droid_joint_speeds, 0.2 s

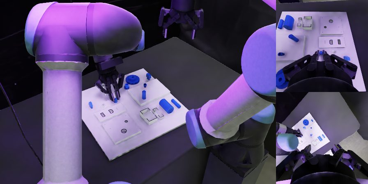R joints -204 -117 116 -90 -89 19, 330 -248 321, 2 1 -100, -68 -73 -2, 85. L joints -220 -51 85 -99 -105 151, 491 -73 34, -48 6 -88, 13 99 0, 16. Camera -272 427 835, 59 -48 -65, -63 -77 0

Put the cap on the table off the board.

[0.00, 0.00, 0.00, 0.00, 0.00, 0.00, 0.00, -0.01, 0.02, 0.00, 0.00, 0.00, -0.01, 1.00]
